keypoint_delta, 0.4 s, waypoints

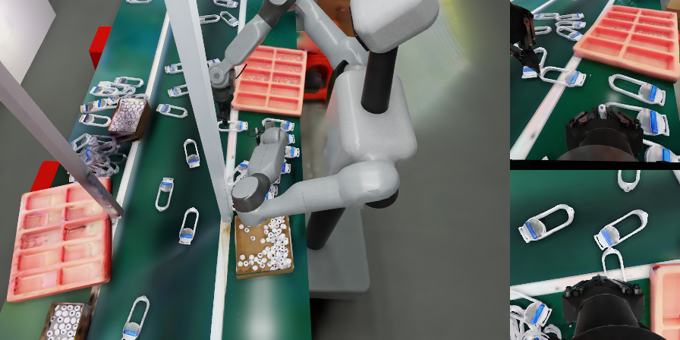R -127 1199 940, 0 100 0, 15 0 99, 3. L 40 1243 902, -15 76 63, 97 0 23, 17. Camera 1272, 0 86 51, 100 0 0

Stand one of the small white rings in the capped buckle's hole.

R500500500501500504499500495 L500509500487500497515500504
